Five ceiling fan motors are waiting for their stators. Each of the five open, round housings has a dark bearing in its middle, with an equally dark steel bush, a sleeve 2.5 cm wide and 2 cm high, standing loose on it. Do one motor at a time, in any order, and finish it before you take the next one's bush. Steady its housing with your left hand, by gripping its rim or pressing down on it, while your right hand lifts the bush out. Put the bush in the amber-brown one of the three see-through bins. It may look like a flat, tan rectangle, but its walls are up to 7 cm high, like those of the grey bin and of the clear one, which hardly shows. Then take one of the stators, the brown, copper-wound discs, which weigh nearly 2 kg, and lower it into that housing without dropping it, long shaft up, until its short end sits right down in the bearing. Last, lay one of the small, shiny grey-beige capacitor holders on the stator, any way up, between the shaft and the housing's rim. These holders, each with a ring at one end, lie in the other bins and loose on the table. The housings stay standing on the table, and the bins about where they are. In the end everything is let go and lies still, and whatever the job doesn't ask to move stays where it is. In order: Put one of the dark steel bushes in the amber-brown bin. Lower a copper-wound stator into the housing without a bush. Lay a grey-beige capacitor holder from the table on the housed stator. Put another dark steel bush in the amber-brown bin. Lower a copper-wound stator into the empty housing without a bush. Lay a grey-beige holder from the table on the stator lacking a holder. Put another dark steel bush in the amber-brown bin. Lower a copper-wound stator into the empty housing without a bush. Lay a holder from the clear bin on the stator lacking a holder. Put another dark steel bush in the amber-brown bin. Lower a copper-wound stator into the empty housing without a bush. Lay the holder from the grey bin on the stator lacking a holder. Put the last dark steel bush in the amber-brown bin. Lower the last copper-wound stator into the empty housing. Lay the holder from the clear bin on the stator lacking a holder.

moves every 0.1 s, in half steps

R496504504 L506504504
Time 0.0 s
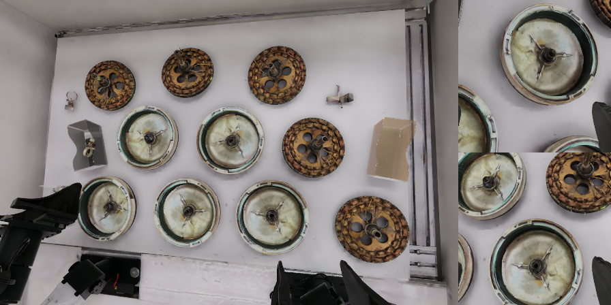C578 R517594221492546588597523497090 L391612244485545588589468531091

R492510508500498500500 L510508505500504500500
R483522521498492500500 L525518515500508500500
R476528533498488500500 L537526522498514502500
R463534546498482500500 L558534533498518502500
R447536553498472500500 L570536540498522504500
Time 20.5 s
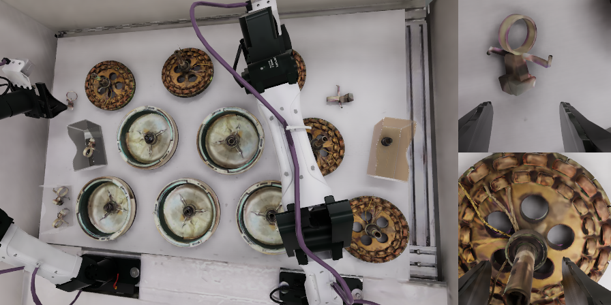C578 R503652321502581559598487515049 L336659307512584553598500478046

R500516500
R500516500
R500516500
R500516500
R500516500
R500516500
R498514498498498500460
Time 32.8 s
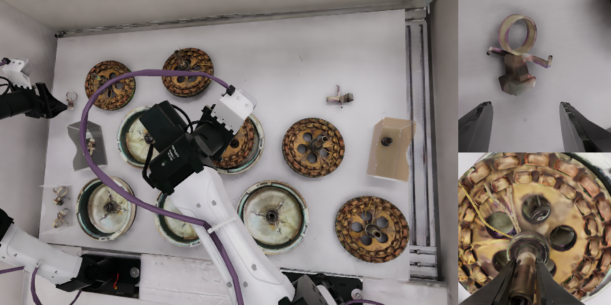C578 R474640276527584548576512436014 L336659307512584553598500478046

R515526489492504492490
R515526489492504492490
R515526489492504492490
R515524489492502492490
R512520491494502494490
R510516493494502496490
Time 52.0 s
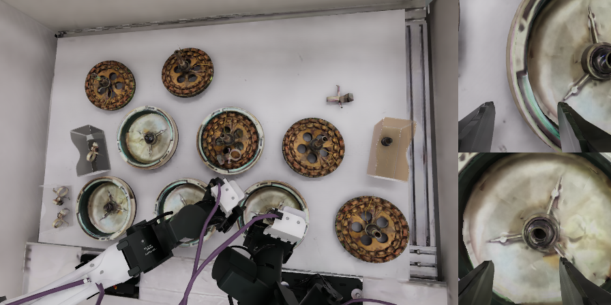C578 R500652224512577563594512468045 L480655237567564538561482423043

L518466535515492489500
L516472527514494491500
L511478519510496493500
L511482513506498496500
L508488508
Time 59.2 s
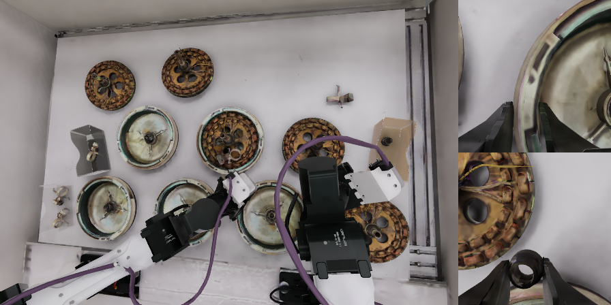C578 R532648247539585535551512415023 L487661243568558544563485424017

R589494509474530503490 L498470498500500500523
R587494507474530503490 L510436505504500494500
R586496505474528505490 L509404512506498494500
R584498503474526507490 L501378518508498496500
R582500503477524509490 L479370521506496500500
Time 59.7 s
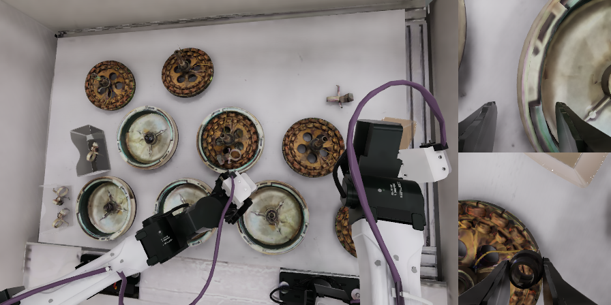C578 R550648257540590518527508404023 L483659241561568540564487424040

R580504501475524509490 L459376524506494506500
R578508501477522509490 L435402528505490514505
R576512502477520509490 L420426533503488520505
R568524494478516509490 L410442533501486522505
R560530491482512507490 L410446531501486522500
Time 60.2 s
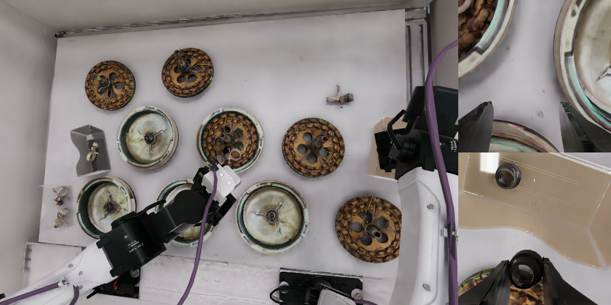C578 R566653265537592508510505401023 L470649243549578539569492428045

R535546480482506505490 L414444533503484520500
R519554477486502503490 L418442533505484518500
R509552477488498501490 L432444532507486512500
R504554472488498501490 L442446531508486506500
R502548466486498501490 L460450528512490499500
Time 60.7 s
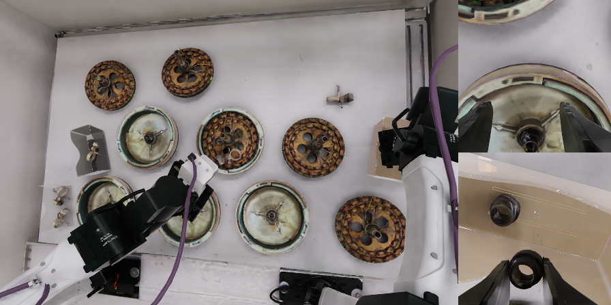C578 R569662266536593506507504400023 L454647244532587537576499435046

R500540466484498501490 L476450527516492495500
R500526464484498501490 L494452528518496491500
R500516464484498501490 L502456528517498489500
R500512460484498501490 L506460530517498489500
R498512458482498501490 L506462530515498489500
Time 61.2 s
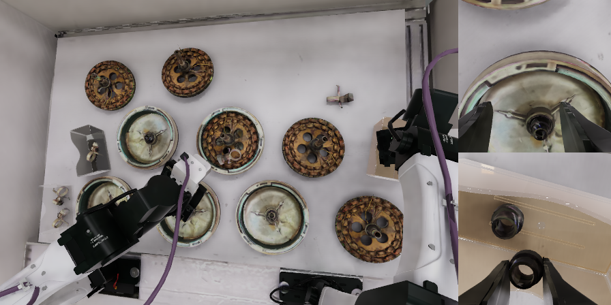C578 R570665268537593507507505400023 L452645244530588537577501436046

R497510456482498501514 L508460530515498489500
R498506458482498501512 L508460530515498489500
R500496466486498501511 L510462527515498489500
R502488474490498501500 L513466523513498489500
R505466480492498498500 L515476517511500489500
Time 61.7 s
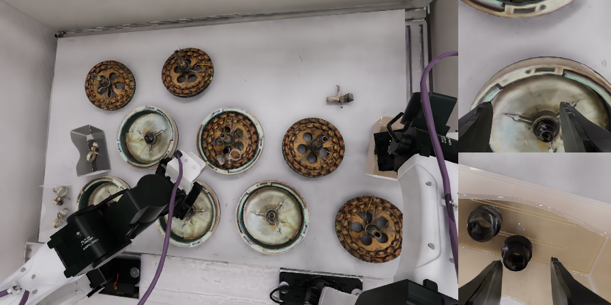C578 R569666265535593504508501400034 L451642246532585541577502437046

R505446484494500498500 L513488511506500494500
R505416488 L506498506
R508390498500498496500 L502504500
R500382492504484496500 L500506500
R489384479506472498500 L500506498
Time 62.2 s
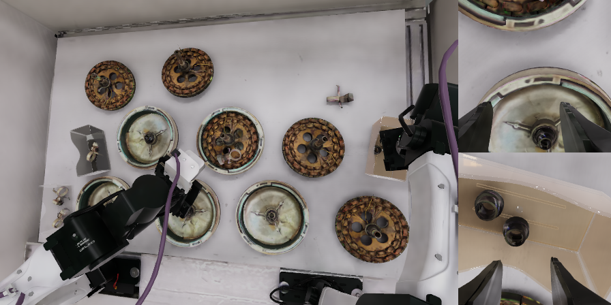C578 R569656264535594502510498401034 L453640248535583544577501437046

R474400461504458500500 L500506498
R464414458504450502500 L500506498
R455434453504444504500 L500506498
R449456443500440504500 L500506498
R449468441500438506507 L500506498
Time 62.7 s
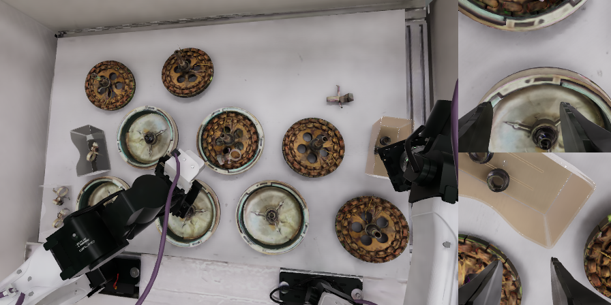C578 R563644256532594513536501407034 L453640248535583544577501437046

R449470441502436506507 L500506498
R453472443504436506512 L500506498
R456472440506436506508 L500506498
R468476434506438506507 L500506498
R476480425506438508500 L500506498
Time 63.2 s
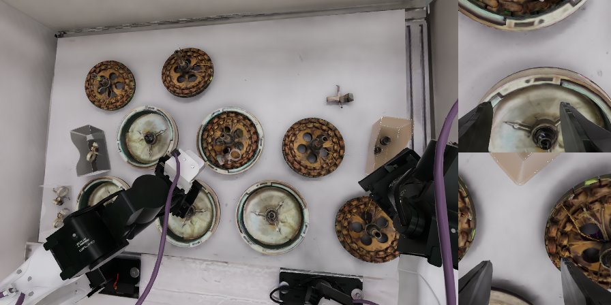C578 R556641243521595523565504424048 L453640248535583544577501437046

R491486416506442508500 L500506498
R499490416504446508500 L500504498
R496492438504458508500 L500504498
R497494448502464508500 L500504498
R497498456502470508500
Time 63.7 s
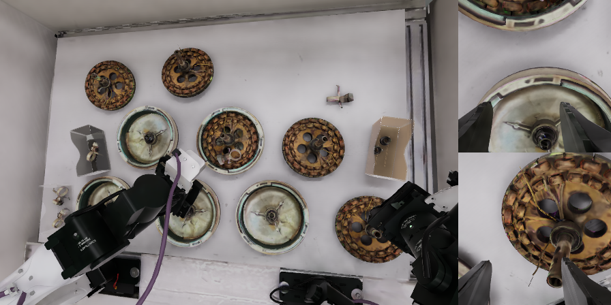C578 R558640230513595528579507440048 L453640248534583544577501437046

R499500456502474508500
R498498462502478506500
R494496470504484504500
R493498476504488504500
R495498478504494504500
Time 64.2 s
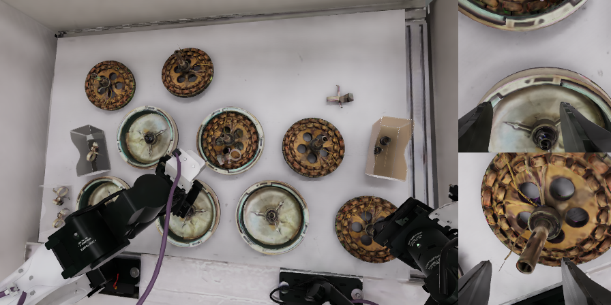C578 R560641224509595529583509445049 L453640248534583544577501437046

R495498480504496504500
R495498482
R493502484504498504500
R493504488
R492502492
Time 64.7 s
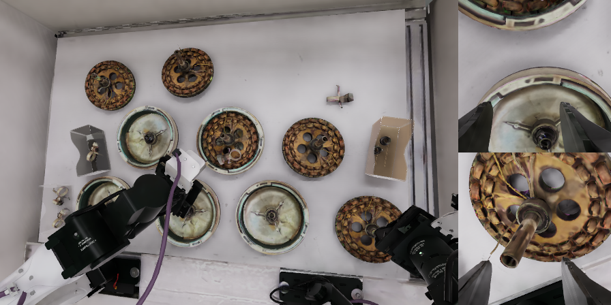C578 R561643220508596528582509444049 L453640248534583544577501437046

R492498498
R492494502506498500500
R492494502506498500500
R492494502506498500500
R494492502506498500500
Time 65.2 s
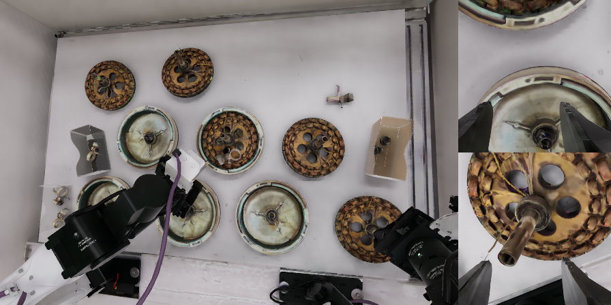C578 R560643220508596528582509444049 L452640248534583544577501437046

R496494504506498500500
R496496504
R498498504
hold
hold
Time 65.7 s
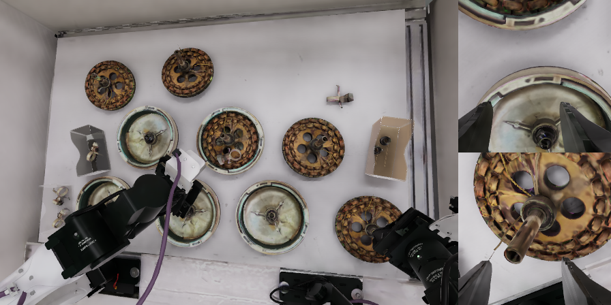C578 R560642220508595530582511444049 L452640248534583544577501437046

hold
hold
R498504498500500496500
R494506496500500494500
R490512495499506482500
R490514493498510468500
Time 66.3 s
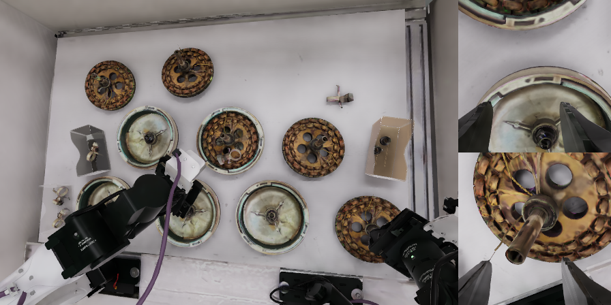C578 R558644220510595531583509445049 L452640248534583544577501437046

R496518494498516458500
R508520496497522452500
R522526499498524458500
R530530502498524468500
R534524504501522476500
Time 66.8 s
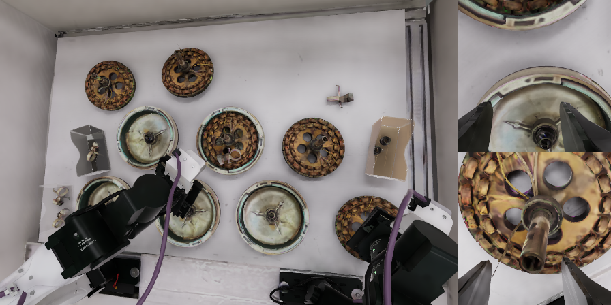C578 R555650219529591529582492443049 L452640248534583544577501437046

R532518506501518482500
R525514509503514486500
R520514507501510490500
R518516505500508492500
R516512505500508492500
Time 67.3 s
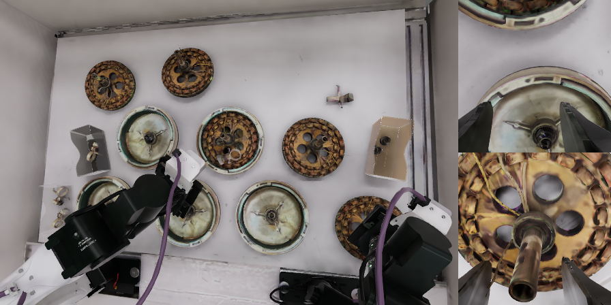C578 R557653220534590529580489440049 L452640248534583544577501437046

R516512503500508492500
R514512503500508492500
R514508501500508494500
R512504501498506494500
R512502501498506494500
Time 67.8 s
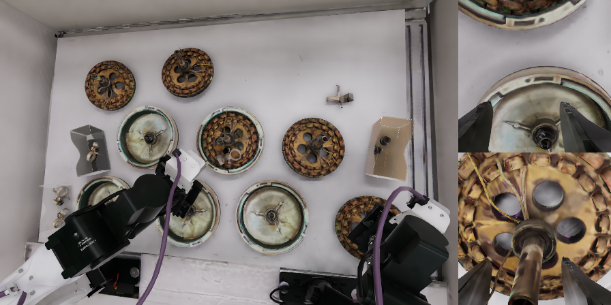C578 R557655220535589529579489440049 L452640248534583544577501437046

R512502499498506494500
R512500499498506494500
R510500497498506494500
R510500497498506496460
R506498498498504496460
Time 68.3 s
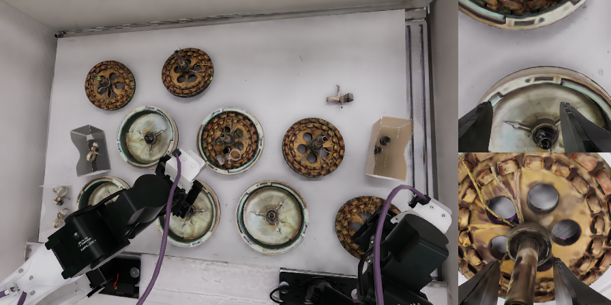C578 R559655220536589528578487439026 L453640248534583544577501437046

R504498500500504498463
R502498500500502498486
R502498500500502500487
R502498500500502500487
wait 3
R513476515510502493490
R522454529517502489490
R524452531520500491490
R526450535520500493490
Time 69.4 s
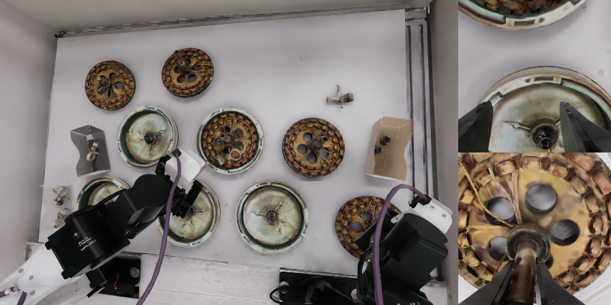C578 R559655220537589527577486438014 L453640248534583544577501437046

R528450534520498495490
R528450534520498497490
R528446532520496499490
R528442532520492499490
R528436532518490499490
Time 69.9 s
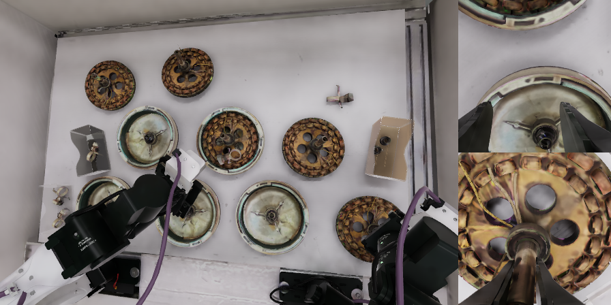C578 R560655220532591527575493434014 L453640248534583544577501437046

R528432532518488497490
R526426531516488497490
R522420527516488497490
R519412525516488495490
R520406529520488493490
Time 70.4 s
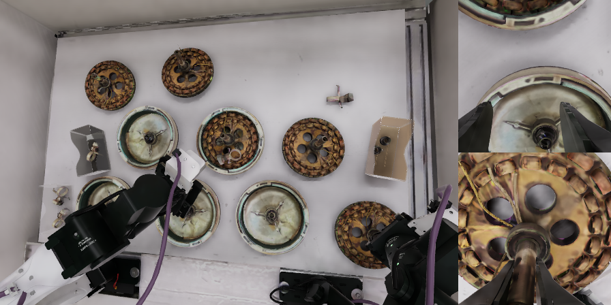C578 R560655216523595520575496434014 L453640248534583544577501437046

R521396543525488489490
R523390555531488484490
R518384561535488482490
R509384560535490482490
R491386553535494486490
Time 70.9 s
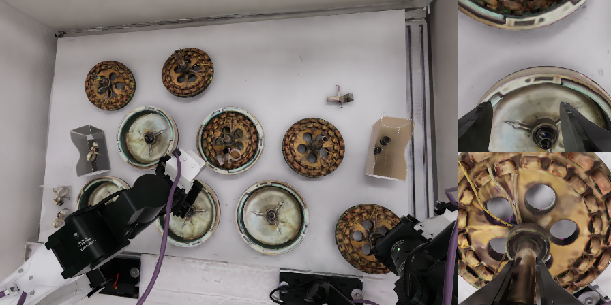C578 R559649217521596520576497435014 L453640248534583544577501437046

R473388550535496488490
R455390547535498490490
R442388543537498490490
R432390542539498490490
R426394542542498492490
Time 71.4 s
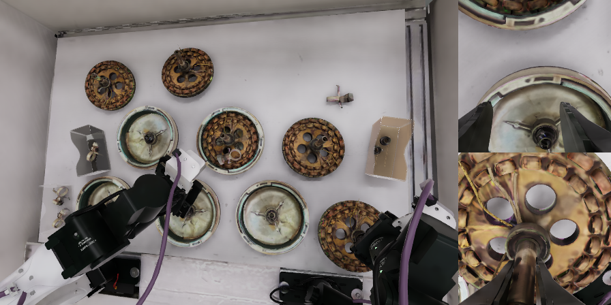C578 R549644219519596521578499437014 L453640248534583544577501437046

R424402542542496494490
R422408543542496498490
R420412545542496500490
R421412547542498502490
R419412549544498501490
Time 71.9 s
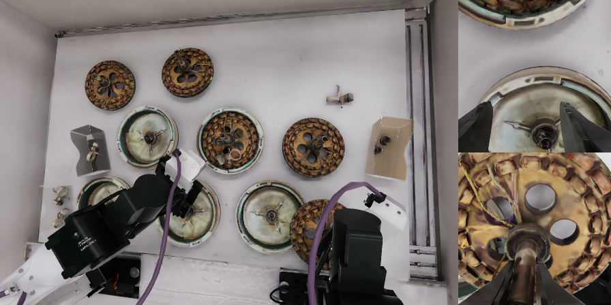C578 R531641219517595525583499444014 L453640248534583544577501437046

R415410553546500505490
R415412555548502507490
R413414555547506511490
R415418557545508513490
R415420559545510513490
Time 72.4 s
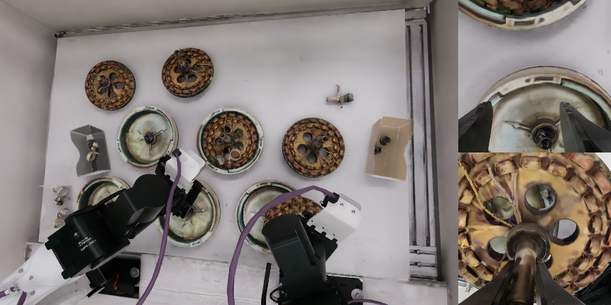C578 R515640220517594531586501449014 L453640248534583544577501437046

R421422559545510515490
R423422561545508517490
R429424560543504518490
R433426562543500518490
R441432561541498518490
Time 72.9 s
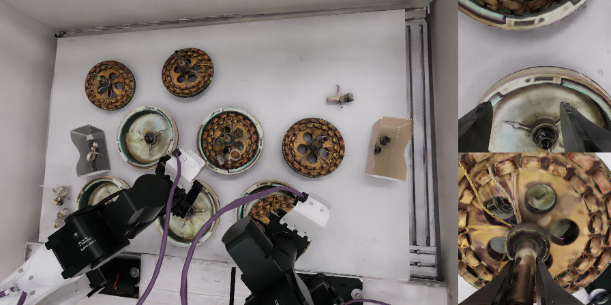C578 R506642221518593532586501450014 L453640248534583544577501437046

R447436561541496520490
R461442556539498518490
R471450552537498516490
R479454545533500514490
R484460539531500512490
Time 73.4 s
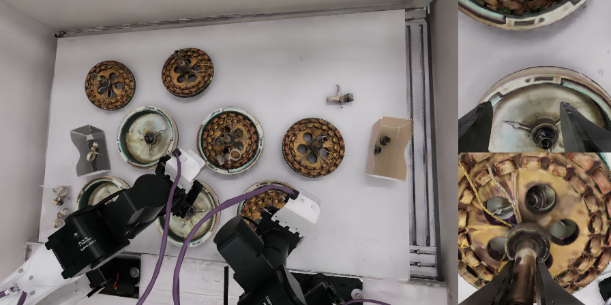C578 R501643223515592536587505451014 L453640248534583544577501437046

R486462535529500510490
R486462535529500510490
R484456537529498512490
R484458537529500512490
R486464537529500512490
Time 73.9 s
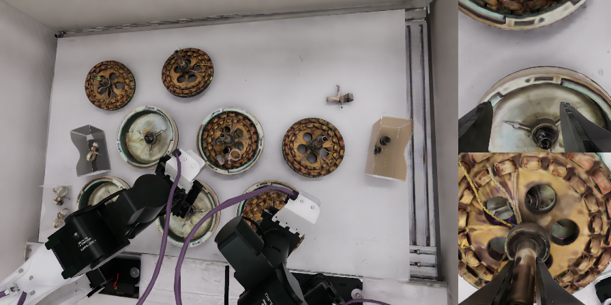C578 R502645222516592535587503451014 L453640248534583544577501437046

R486464537529500512490
R484462537529500512490
R482458539529500514490
R482458539529500512490
R482458539529500512490
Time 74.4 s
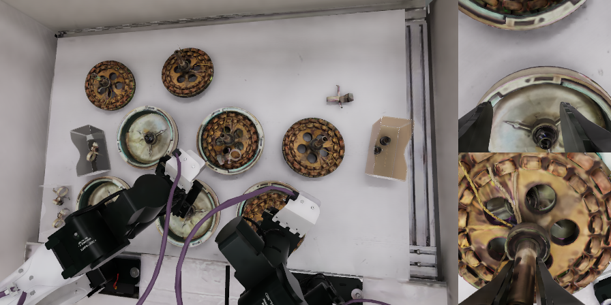C578 R502645222516592535587503452014 L453640248534583544577501437046

R484458539529500512490
R484460537529500512490
R484462537527500512490
R484470535523500509490
R488476527516500507490
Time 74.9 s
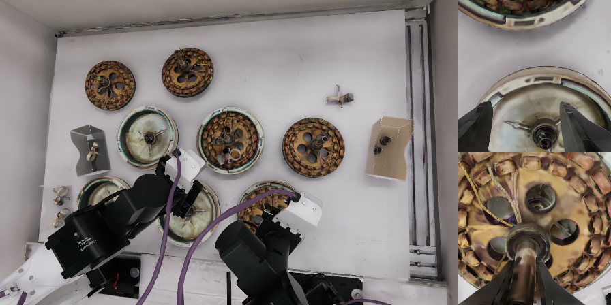C578 R501643225513589543587510452014 L453640248534583544577501437046

R489482515508498506490
R492484506504498504490
R494486504
R494486504
R494486504
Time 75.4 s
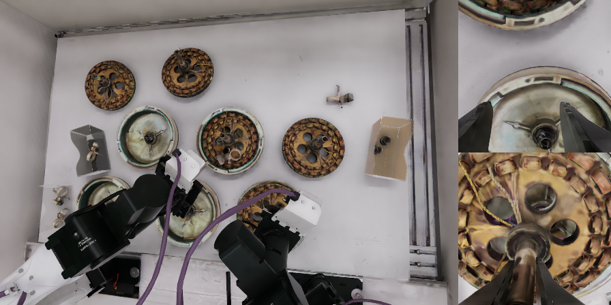C578 R501642226513589545587511452014 L453640248534583544577501437046

R494486504
R494488504
R494488504
R496492502
R498496500
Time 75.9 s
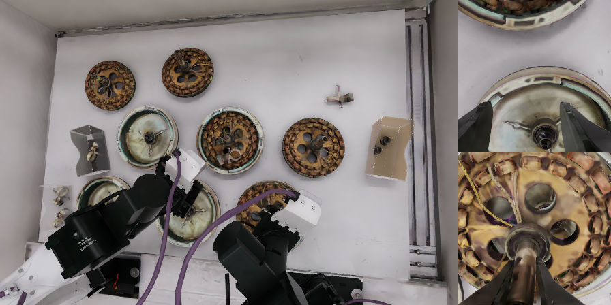C578 R500640227512588546587513453014 L453640248534583544577501437046

hold
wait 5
R498504498
R498504498
R500510496
R500514494498500500490
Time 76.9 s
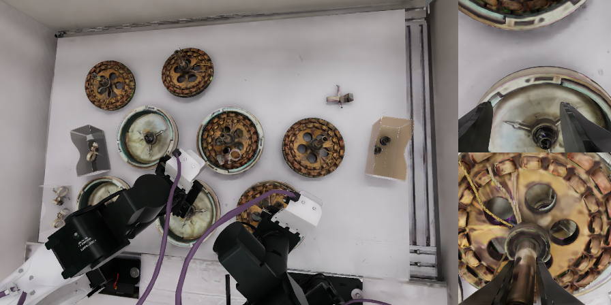C578 R501640227512588546587513453014 L453640248534583544577501437046

R502520492496498498490
R503526490494498496490
R505532488492498496490
R507536484492498494490
R509540481490498493490
R511544479490498493490
R511544479490498493490
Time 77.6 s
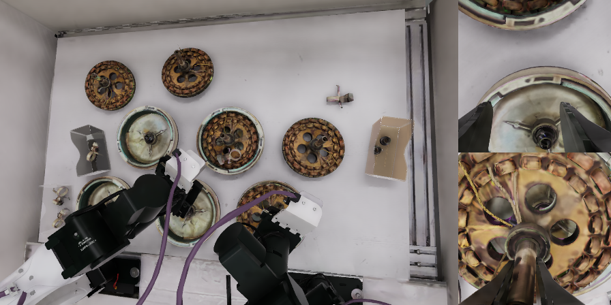C578 R501641226512588545587512453014 L453640248534583544577501437046

R509542479490498493490
R507538482492498494490
R507534486492498494490
R507532486492498494490
R507532486492500494490
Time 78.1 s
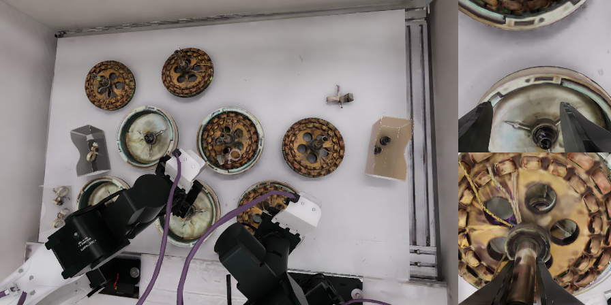C578 R501642225513588545588511453014 L453640248534583544577501437046

R507532486492500494490
R507530486492500494490
R507522488494500496490
R504510494
R502504498
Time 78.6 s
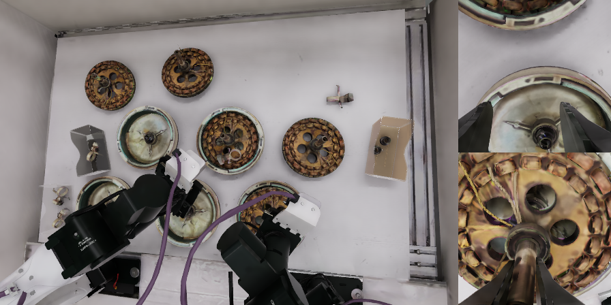C578 R502646224514589543588509453014 L453640248534583544577501437046

hold
R502502498
R502502498
R502502498
R502502498
R502502498
hold
R502502498
hold
R504506496496500496490
R506510494496500496490
R506514494494500494490
R506520494492500492490
R504522496489500491490
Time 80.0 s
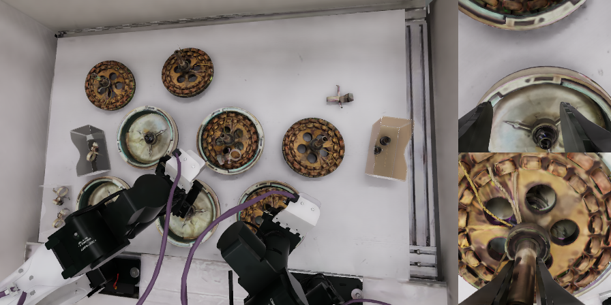C578 R502646224514590542588508453014 L453640248534583544577501437046

R506526494487498489490
R506526494487498489490
R508524492487498489490
R509524489487498487490
R509524487485498487490
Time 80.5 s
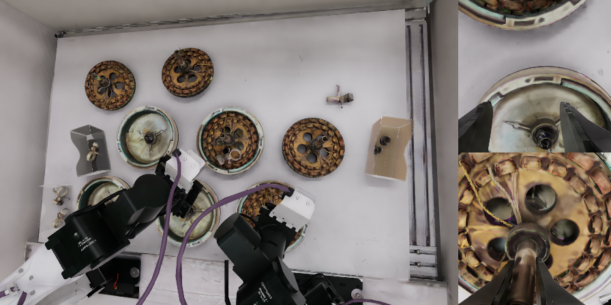C578 R501649225517591539588504453014 L453640248534583544577501437046

R511524485487498489490
R511522485487498489490
R513520483489498491490
R515518481489498491490
R513516483489498491490
